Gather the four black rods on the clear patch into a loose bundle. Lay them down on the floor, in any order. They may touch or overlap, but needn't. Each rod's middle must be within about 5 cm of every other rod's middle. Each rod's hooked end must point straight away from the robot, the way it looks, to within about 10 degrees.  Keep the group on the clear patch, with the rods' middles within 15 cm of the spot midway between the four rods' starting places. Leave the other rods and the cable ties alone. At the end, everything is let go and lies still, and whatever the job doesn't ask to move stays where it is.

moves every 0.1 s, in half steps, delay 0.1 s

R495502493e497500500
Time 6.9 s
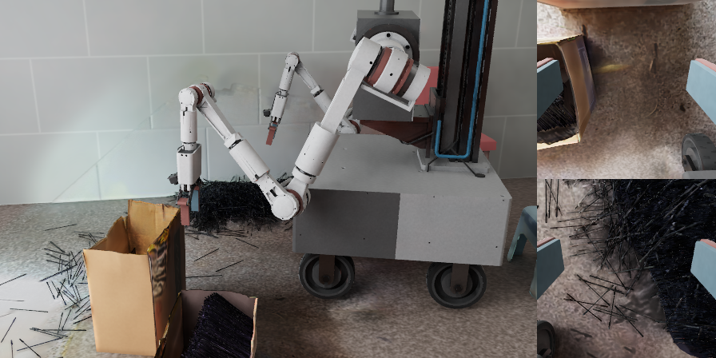C520 R502669795475597501513502599078e579657800 L450663603497600502517498599078e512643585

R484510479496502499500e490498499
R466522455491502498500e480498495
R452534431488504495500e470498491
R444544413487506493500e461496489
R442554395487506491500e456494486
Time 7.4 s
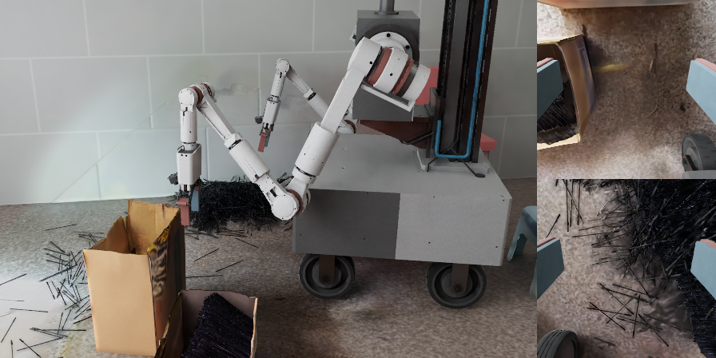C520 R493675784477597494517510598078e574656799 L450663603497600502517498598078e512643585

R445564386488510486500e450490486
R450574377490512485500e446488485
R459580380492514485500e444486487
R470588391497518483500e444484487
R475592406501522482500e443480488
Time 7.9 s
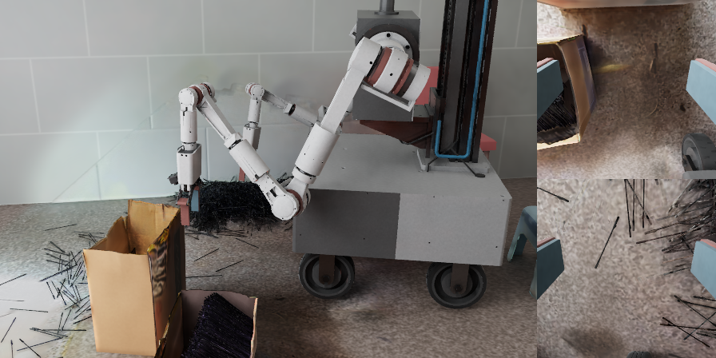C520 R480694751487598485532518593078e561653795 L450663603497600502517498598078e512643585

R484596423505524483500e441478487
R488596448508526486500e449478491
R489588471511528488500e452478491
R490580490514526491500e456478492
R489568503514524494500e462480494
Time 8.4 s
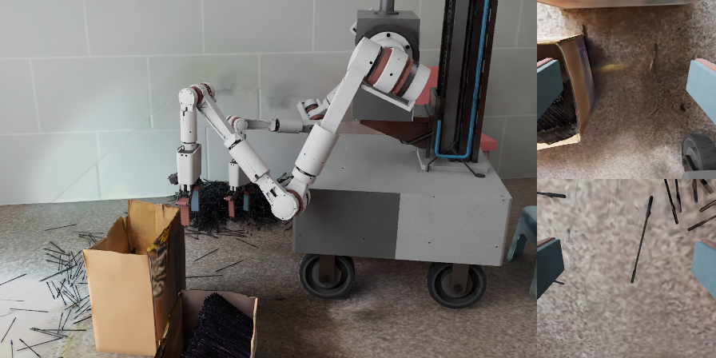C520 R475720735498600491557508582078e548648792 L450663603497600502517498598078e512643585

R489556515513522495500e469482496
R491540516510516498500e477486498
R493522513506508500500e487492499
R498508509e494496500
R500500506
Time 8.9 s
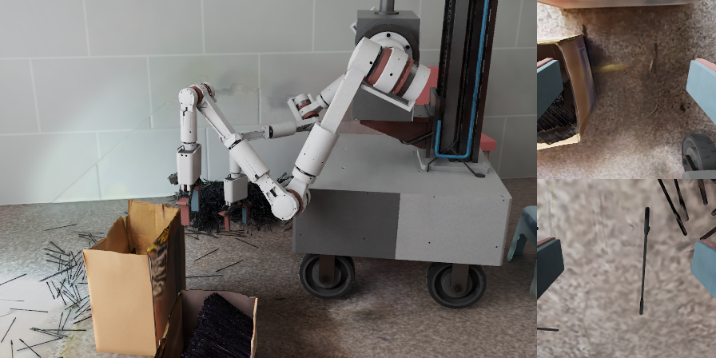C520 R473731736500600499569501573078e541645791 L450663603497600502517498598078e512643585

R500500506
R500500506
R502500504
R500500506
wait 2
R533518476501500499462
R564536448501500499462
R578540442500500500472
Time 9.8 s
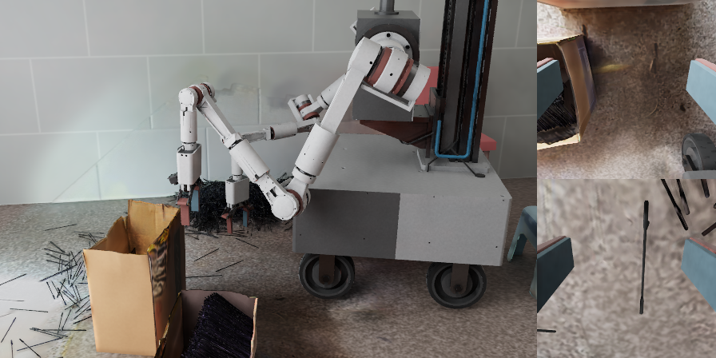C520 R476733733500600500569500572059e543646790 L450663603497600502517498598078e512643585

R579538447500500500491
R551530474
R524524498e525514491
R509516502e517510494
R509510502
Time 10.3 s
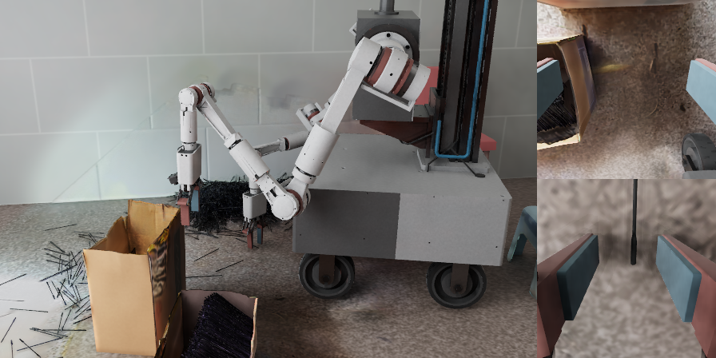C520 R490741725500600500569500572039e551651786 L450663603497600502517498599078e512643585

R503504503500498500466
R500502503500500500466
R499500501500500500478
hold
hold
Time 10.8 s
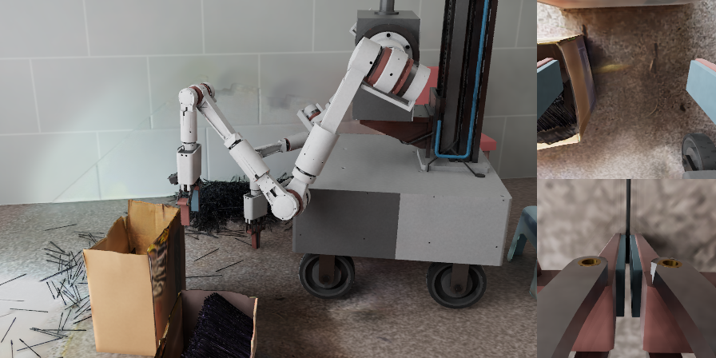C520 R490742724499600499569501572003e552652786 L450663603497600502517498599078e512643585

hold
hold
R500490500
R500478497500496500500
R491466486500482500500
R484458477500468500500
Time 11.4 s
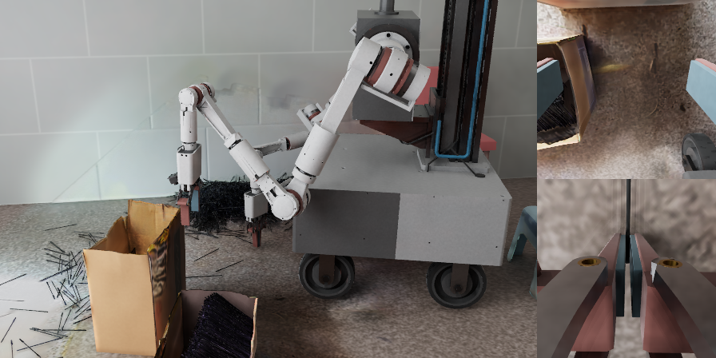C520 R491739724500600500566500575003e552652786 L450663603497600502517498599078e512643585

R487474482500482500500
R494494495e502502489
Re510506493
hold
hold
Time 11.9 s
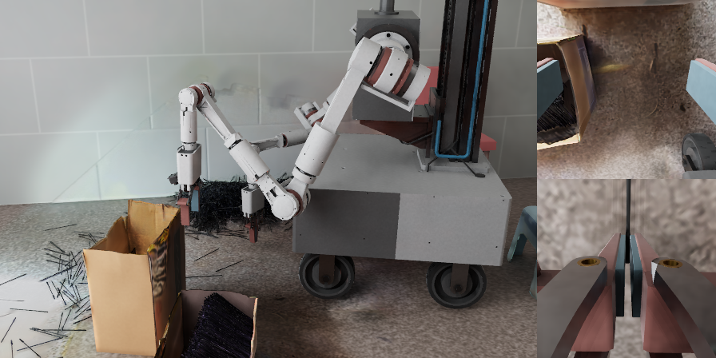C520 R488735722500600500558500582003e547649783 L450663603497600502517498599078e512643585

hold
R423500475502472489500
R342498450505446480500
R418498432504448481500
R525502414502450480500e472454374
R549516439502468486500e508488415
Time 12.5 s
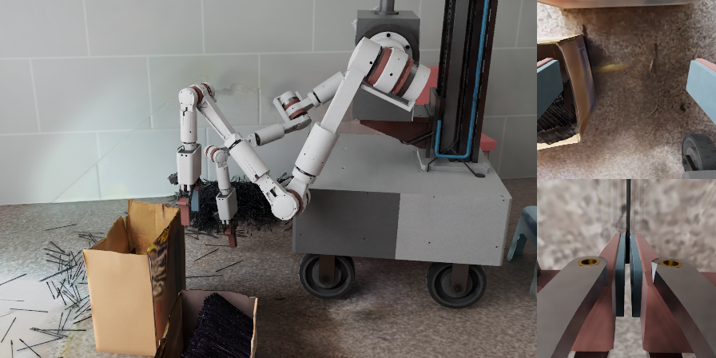C520 R473736712513599505525492596003e529636763 L450663603497600502517498599078e512643585

R533520470500488494500
R517516488
R506510497
R501506501
hold
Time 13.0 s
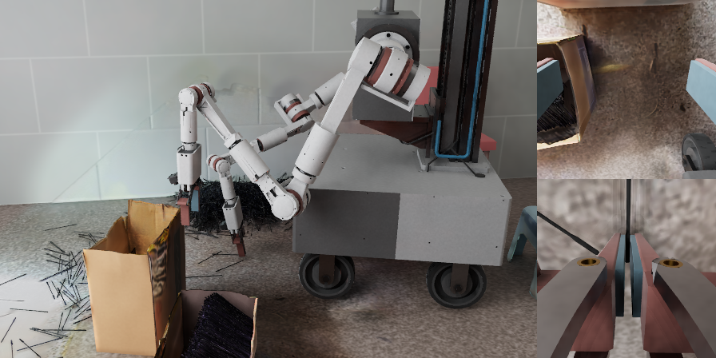C520 R479740706517598506515491599003e531635752 L450663603497600502517498599078e512643585

hold
hold
R501500499501498499513
R501498499501498499513
R498488496499498501509
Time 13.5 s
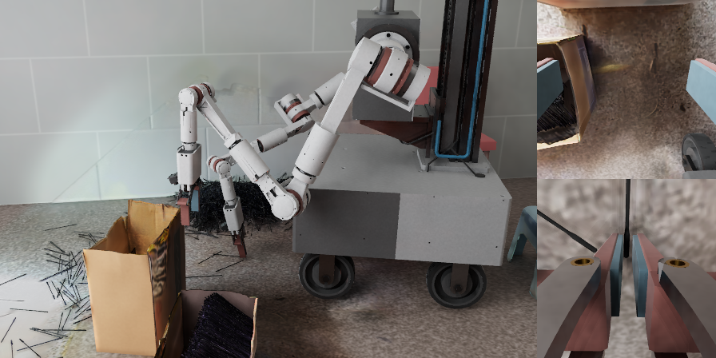C520 R480740705518598507514491599010e531634752 L450663603497600502517498599078e512643585

R496482496499496501500
R487472485496482502525
R479464475493470505525
R464462453489450509516
R454464438485430510500
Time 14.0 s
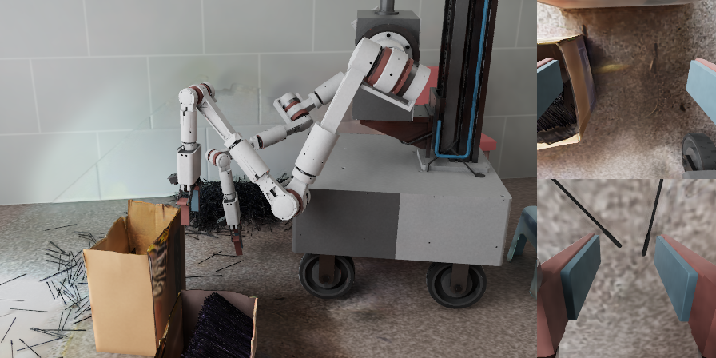C520 R476733700513599505495496600038e530633752 L450663603497600502517498599078e512643585

R449478434488426513500e494474451
R449494431489426515500e498472438
R466500439492442509500
R474498463496460507500
R491508486499480504500
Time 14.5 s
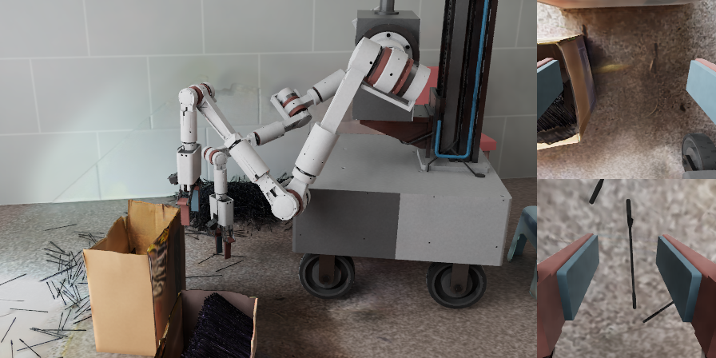C520 R464730685500600498437502578039e528628742 L450663603497600502517498599078e512643585

R507520504
R509520508
R509516505
R504510504
R503504503
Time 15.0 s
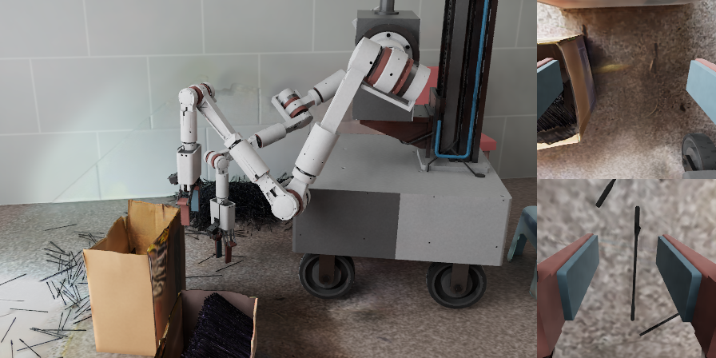C520 R464733684499600497433501574039e529628741 L450663603497600502517498599078e512643585

hold
hold
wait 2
R524504525505500491487
R544508549509502484487
R550520560509502484491
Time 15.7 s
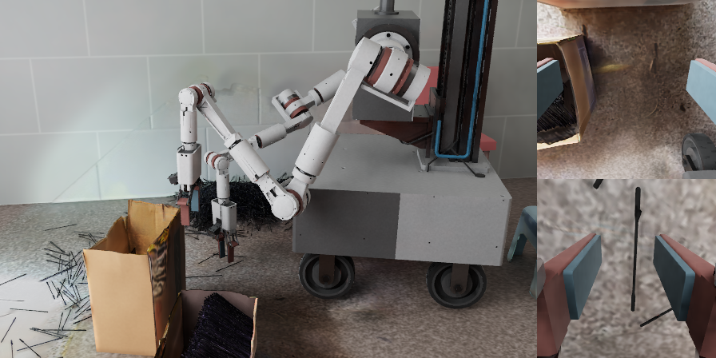C520 R468734688503600500433502574031e529629742 L450663603497600502517498599078e512643585

R555532562509500484500
R537532542507500490500
R516524518
R509516508
R506512505e512508492
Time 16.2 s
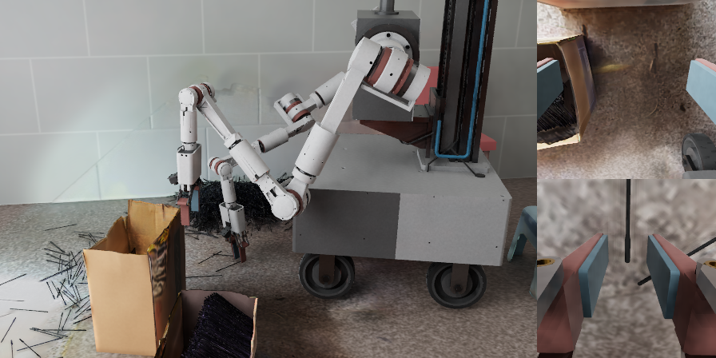C520 R477740698513599506434504575026e531633747 L450663603497600502517498599078e512643585

R501506501500500500479e510504490
R504500496499502499479
R503500500500500500488
R506502497
hold
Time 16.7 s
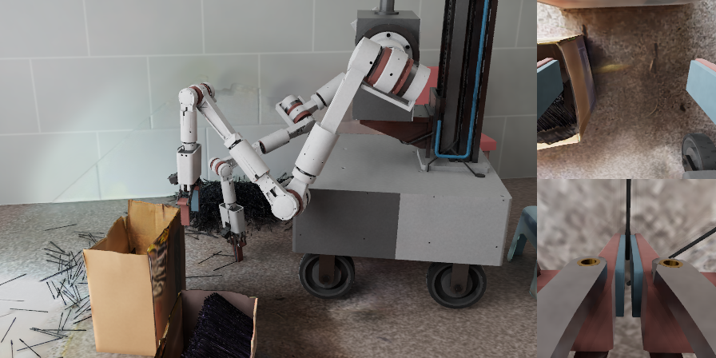C520 R477741700511599506434503575003e532634747 L450663603497600502517498599078e512643585

hold
R501490499
R501478499501502499500
R500486500e496500510 Le500500500
R497478503501516501500
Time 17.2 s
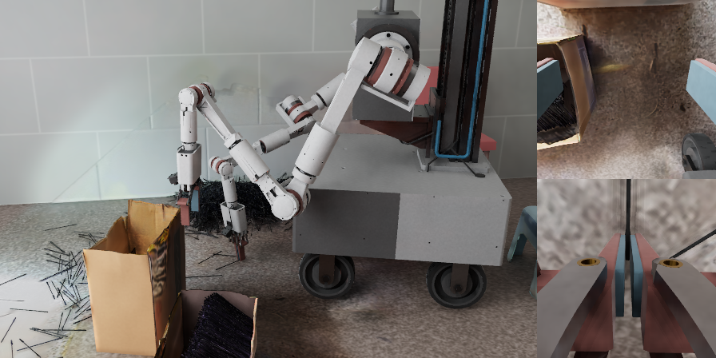C520 R478739698513599506434504575003e532634747 L450663603497600502517498599078e512643585

R495462506504532501500
R494476503503518503500
R499494501
hold
hold
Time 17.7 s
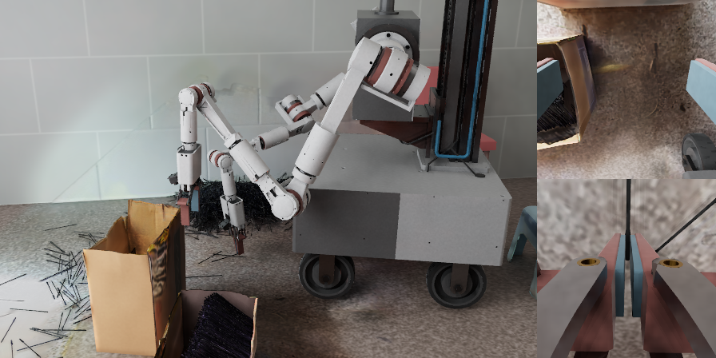C520 R477734699512599506445502584003e532635750 L450663603497600502517498599078e512643585

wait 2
R494500503500542497500
R492500506500584497500
R490508507501588496500
R490518507501580493500
R494520503501548496500
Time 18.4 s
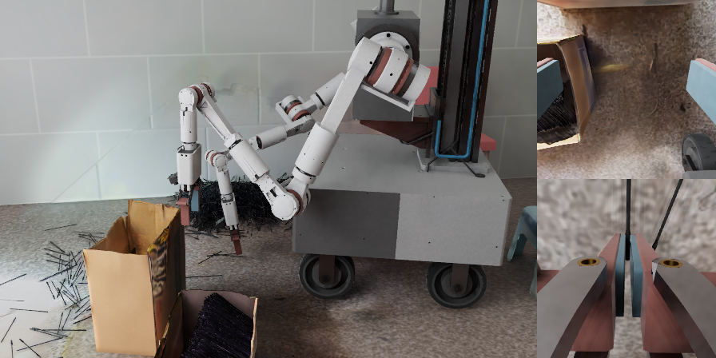C520 R476736700517599499498502600003e531634750 L450663603497600502517498599078e512643585

R499520501500520497500
R500514500501508499500
R500510500
R500504500
hold
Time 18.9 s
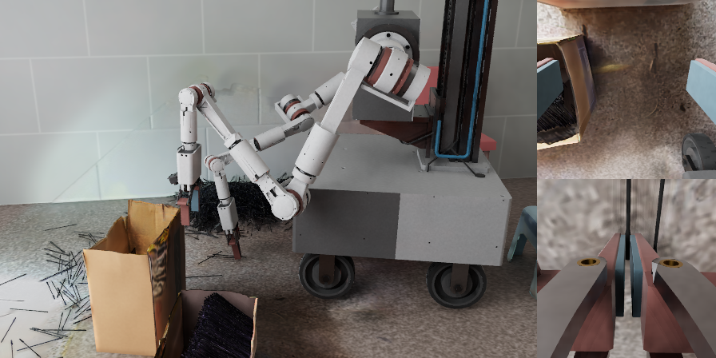C520 R475740701519598496515501599003e530633749 L450663603497600502517498599078e512643585

hold
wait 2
R500498500500500500513
R501498499500500500513
R496490499499498501509
R492482500499494501500
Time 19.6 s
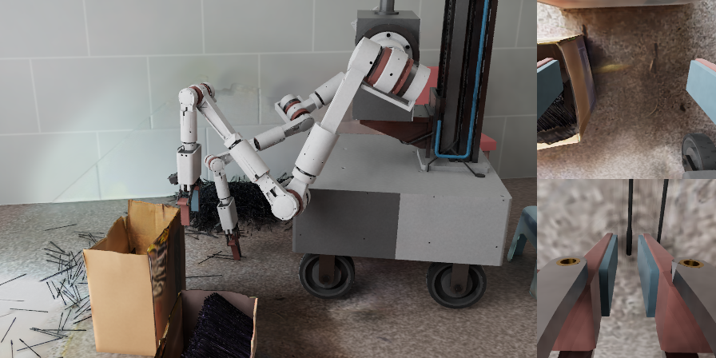C520 R475739700518598496515501599014e530633749 L450663603497600502517498599078e512643585

R476472502496480507525
R462462503493468510525
R431460507492442520516
R403462511491418527500
R397478511495414528500
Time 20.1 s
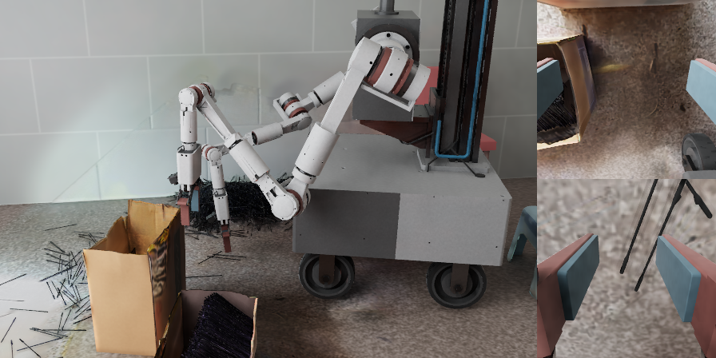C520 R464731701508600495476506597039e528632753 L450663603497600502517498599078e512643585

R397492511500416530500
R423498510504434523500
R445498506505454515500
R476508505502476507500
R503518508
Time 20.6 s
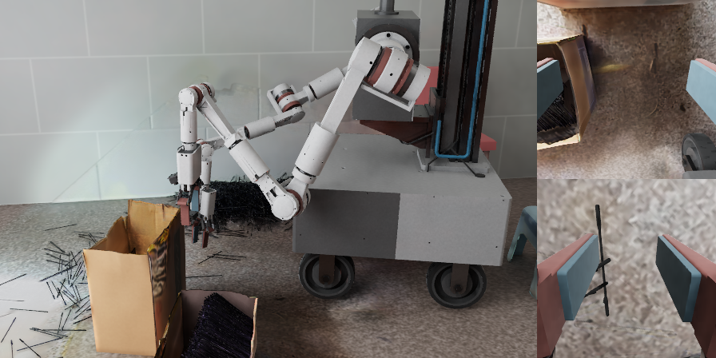C520 R442729704489599495424495565039e523627753 L450663603497600502517498599078e512643585

R509520508
R509518508
R504510504
R501504501
R501500501
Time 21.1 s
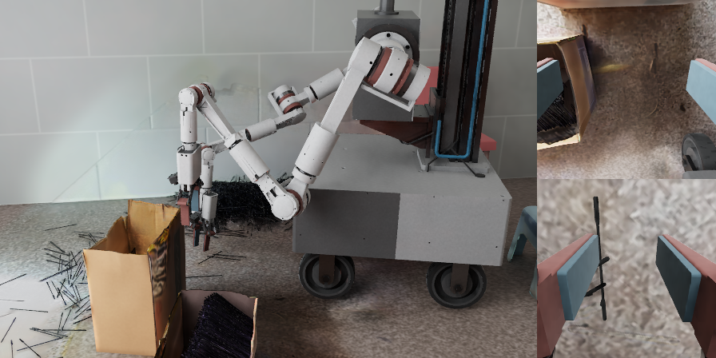C520 R444733705489599495423495564039e524628753 L450663603497600502517498599078e512643585

hold
hold
hold
hold
R528506517503500494487
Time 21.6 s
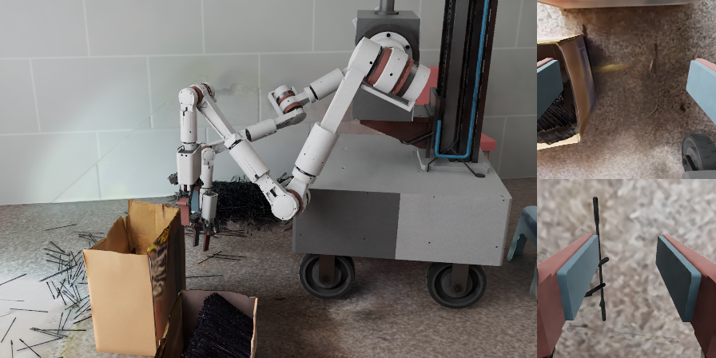C520 R444733705489599494423495564039e524629754 L450663603497600502517498599078e512643585

R557512536505498488487
R568528550507496487491
R568534550507496487500
R547532535504498493500
R518524516
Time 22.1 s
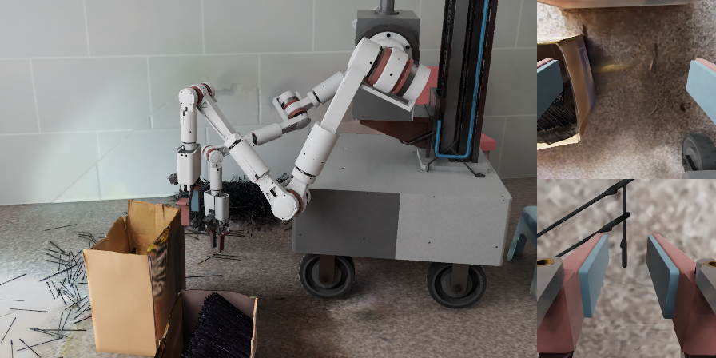C520 R458738714499600499421500562026e529635762 L450663603497600502517498599078e512643585

R509516508
R506512505
R503506503500500497479
R500500500500500497479
R500498500500500500489
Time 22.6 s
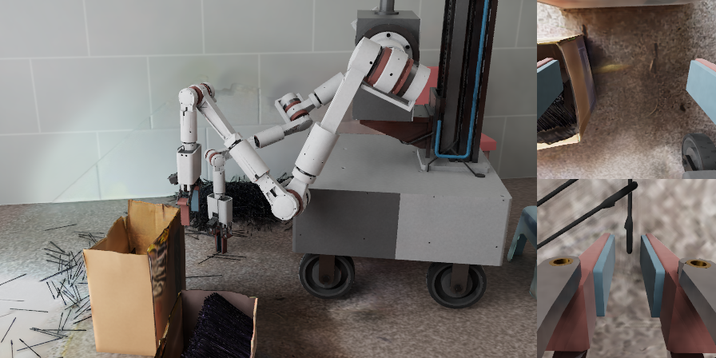C520 R460742717500600499422501562010e530637763 L450663603497600502517498599078e512643585

R500500500
hold
hold
R497494500
R494490500
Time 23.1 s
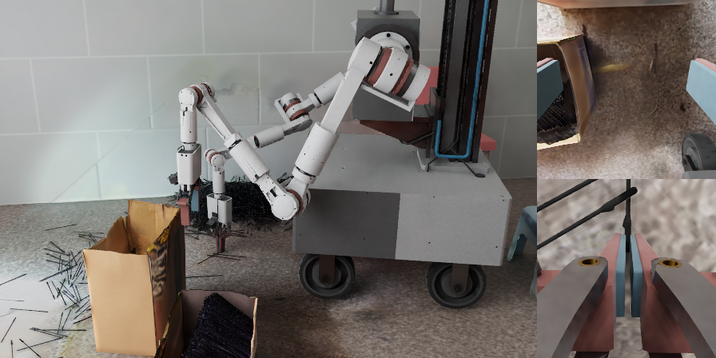C520 R460742717500600499421501562003e530636763 L450663603497600502517498599078e512643585

R472490504
R452490508
R462472500
R480460492
R488476495
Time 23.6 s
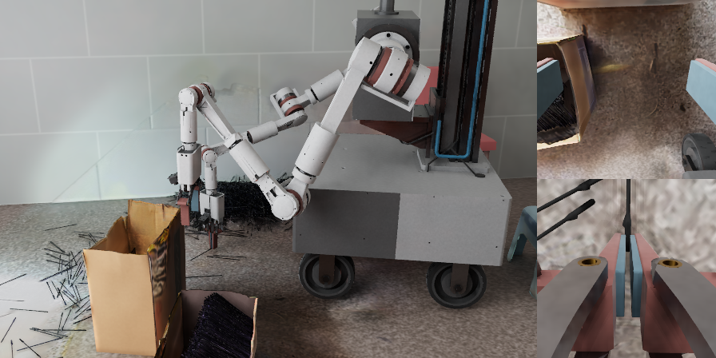C520 R453738718500600500421500562003e525631760 L450663603497600502517498599078e512643585

R496494499
hold
hold
R500500497500484500500
R501500496500468500500
R502500489500444503500
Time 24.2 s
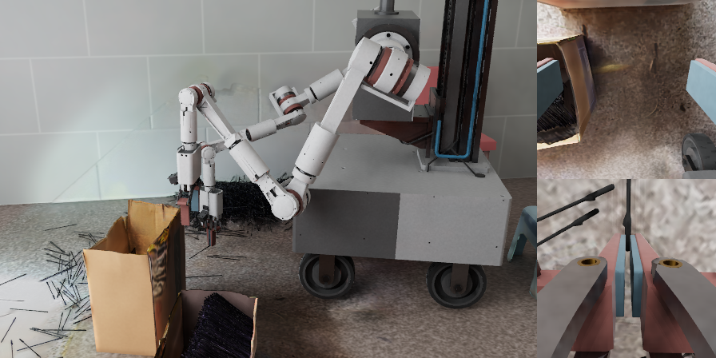C520 R452735717500600499416501555003e524630760 L450663603497600502517498599078e512643585

R504500484500422503500
R504500484500412503500
R504500484501404501500
R505500483501402501500
R504500481500402503500e510506490
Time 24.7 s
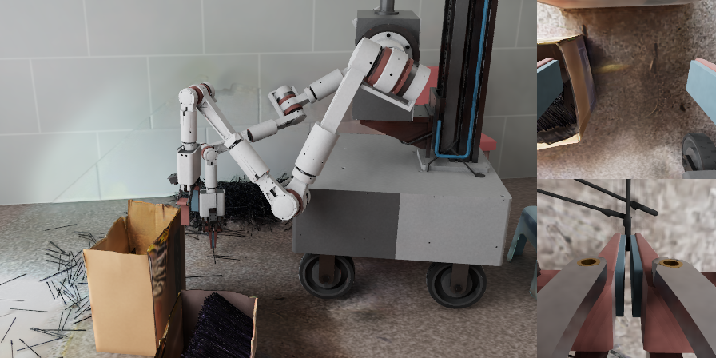C520 R453735713499600499403499476003e524631760 L450663603497600502517498599078e512643585

R505500483502404504500e511510488
R509500478503404503500
R506508481501410501500
R505516483501416501500
R502520491503442503500
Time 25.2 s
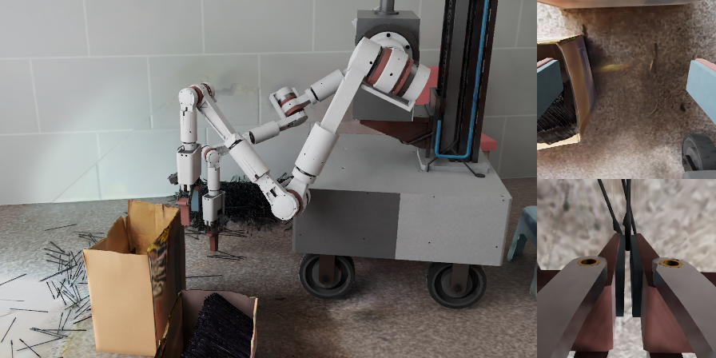C520 R454736708497600498461497408003e526631758 L450663603497600502517498599078e512643585

R503520494501466501500e512504475
R503516497500482500500e512504478
R505512494500494500500
R501504499
R500500500
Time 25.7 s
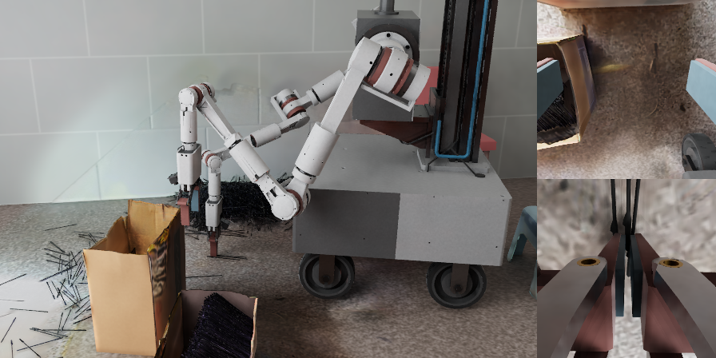C520 R454740706496600498485498401003e527631754 L450663603497600502517498599078e512643585

hold
hold
R500500500500500500513 L487492518
R500498500500500500513 L472486536500498500500
R501490501500500500509 L455476570500494500500
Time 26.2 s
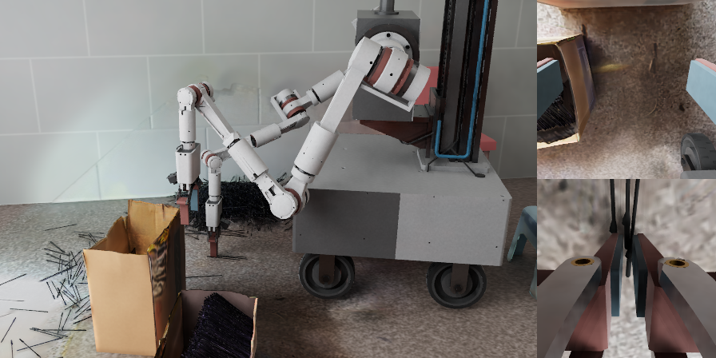C520 R454740706496600498485498401010e527632755 L449662605498600502516499599078e510642587

R503482503 L443470597500492500500
R509472517499500499540 L445472618501494499500
R515464528499500499540 L453476631501494499500
R530450555500502500540 L467486636500494497500
R546438580501502499532 L476496638500494497500
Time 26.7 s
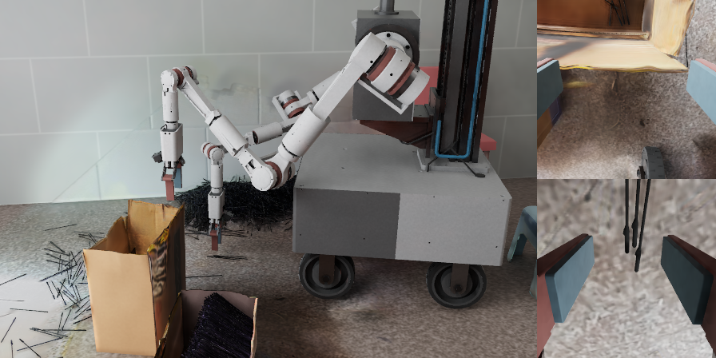C520 R458732710497600498486497401051e529635765 L436657633499600502509498600078e499631606

R556420601501500499520 L488514639500492497462
R558404602500500500509e540522616 L500530633500492497462e492470553
R556406604501500499500e540512607 L510562616498494496472e498486528
R559410604 L515590596496494496491
R556448598500502500500 L518612569497494494500
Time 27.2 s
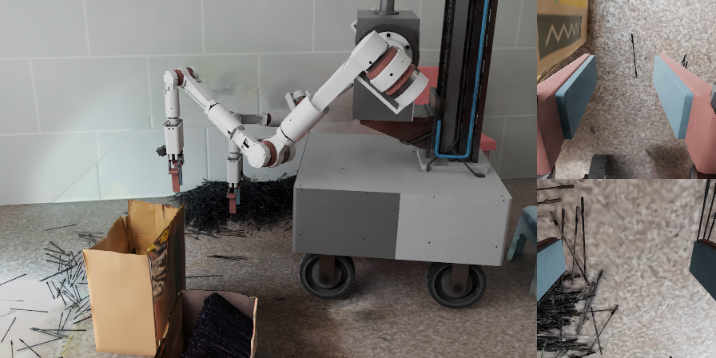C520 R473709735499600499487499401077e538641793 L434666667501600501500499600039e497623622

R552488594500502497500 L519626547498494493500e511514500
R541502571 L516638523498492493500e504514484
R524500544 L510636510497492494500
R512500522 L511640502495492493500
R503500508e499494513 L511638497495492490500
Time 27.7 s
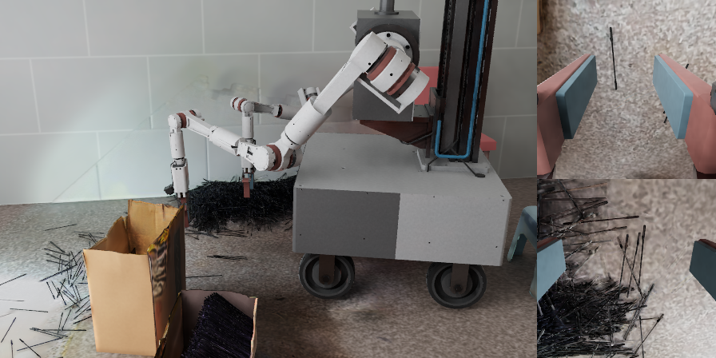C520 R484705753501600499485499401077e548643810 L437701677506600500493500600039e500626624

R501500501e496494507 L507610495497492492500e478468512
L507588493497494494500e472456518
L505560480
L513540474
L511526483
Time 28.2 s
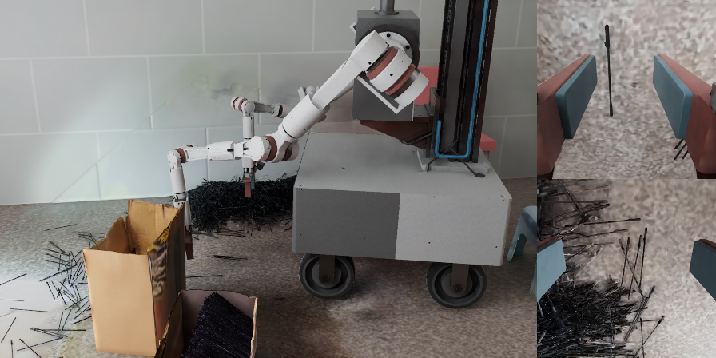C520 R484705754501600499486499401077e548642811 L439726676511599499488503599039e498621627

L509522484
L508516488
L507512490e492502482
L505512491e488498483
L502512489
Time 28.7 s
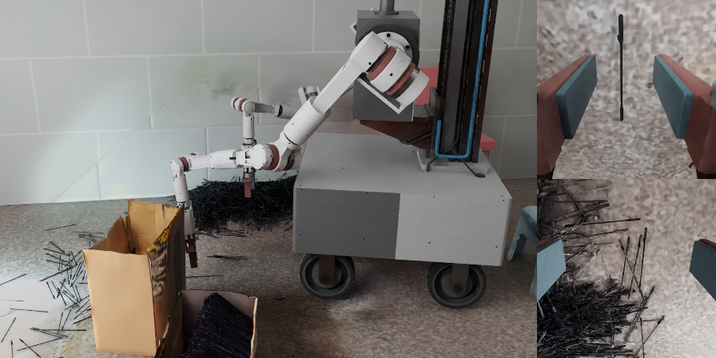C520 R484705753501600499486499401077e548642811 L442731672512599499488503599039e499625622

L501506496
hold
hold
hold
L485512505500500506487
L469524513500500511487
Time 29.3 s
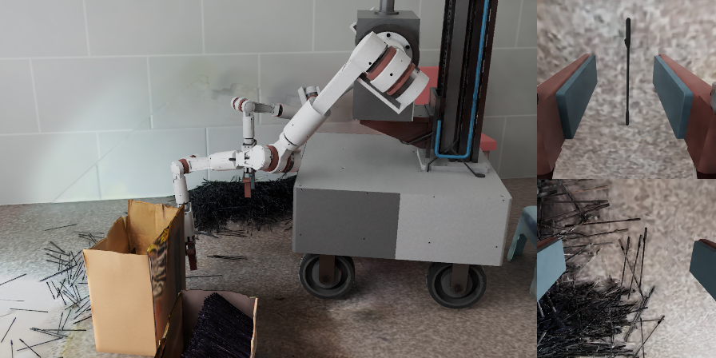C520 R484705754501600499486499401077e548642811 L441733671510599499488503599038e498625621

L469530510501502514491
L472530507501502514500
L488528495502500507500
L505524486
L507516487e495504485
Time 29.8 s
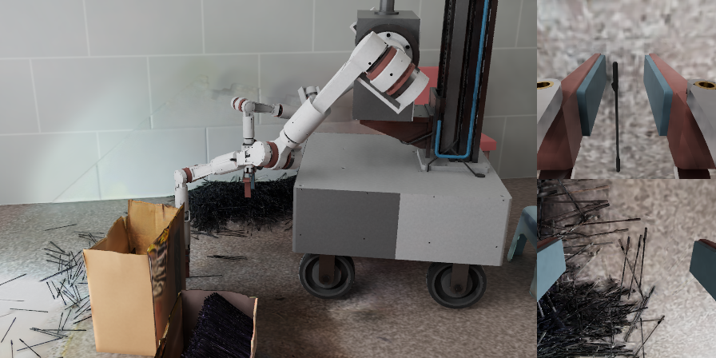C520 R484705754501600499486499401077e548642811 L435740672501600500488501599027e499624624

L505510491e492498488
L500504494499502501479
L500502497499500501479
L501502499499500499489
hold
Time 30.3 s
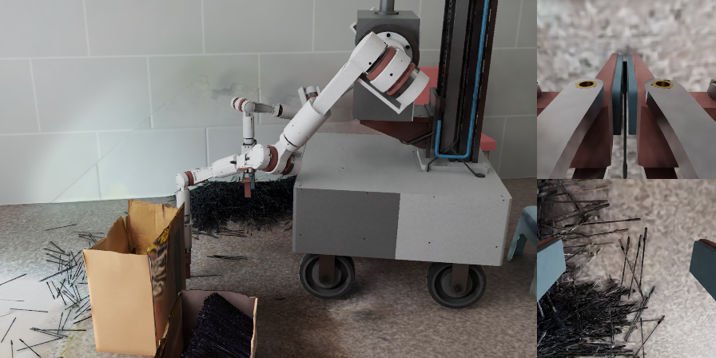C520 R484705754501600499486499401077e548642811 L436742672500600500489500599003e498625621

hold
hold
L500490500
L500478503
L506468514501508501500
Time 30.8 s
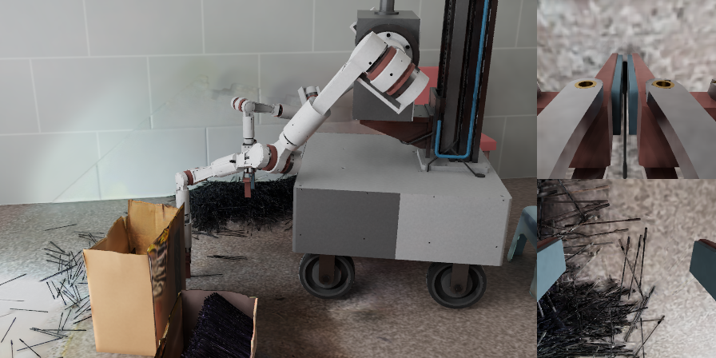C520 R484705754501600499486499401077e548642811 L436740671501600499489501599003e498625621

L512458525501514501500
L508478515500508500500
L502496504
hold
hold
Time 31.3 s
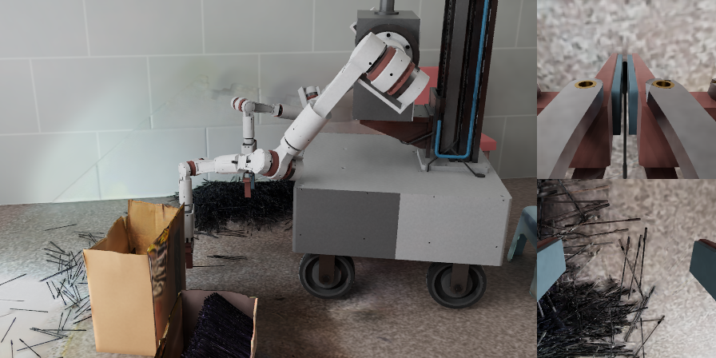C520 R484705754501600499486499401077e548642811 L438734675500600500495500600003e499628619

hold
L509500517501504499500
L518500536503508500500
L531500561506512500500
L544500579507516498500
L546510583507516498500
